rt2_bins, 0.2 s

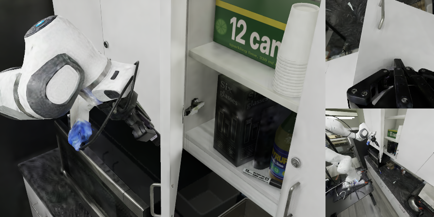R 504 89 734, 54 -23 -81, 38 93 -1, 1. Camera 110 -517 1281, 47 70 -54, 83 -56 0

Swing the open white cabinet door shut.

0 145 114 128 129 126 138 255
